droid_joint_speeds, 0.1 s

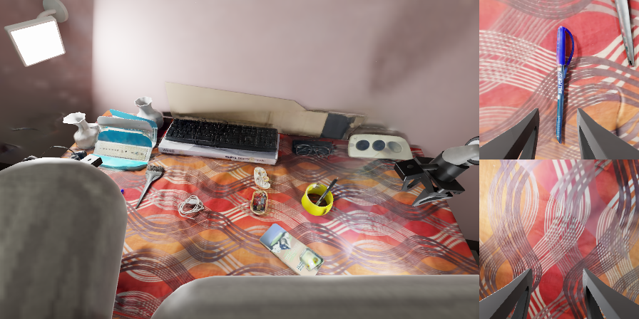R joints -37 81 -51 -94 -1 -9 -60, 421 -390 166, -2 21 -98, 100 8 0, 45. L joints -6 56 -2 -82 13 42 -46, 479 497 67, 32 -12 -94, -36 -93 -1, 33. Torso joints 691. Base. Camera 66 58 673, 69 0 -72, 0 -100 0

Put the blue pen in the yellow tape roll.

[0.00, 0.00, 0.00, 0.00, 0.00, 0.00, 0.00, 0.51, -0.12, -0.14, -0.09, 0.18, -0.24, -0.19, -0.01, 0.62, 0.000, 0.000, 0.000, 0.00]
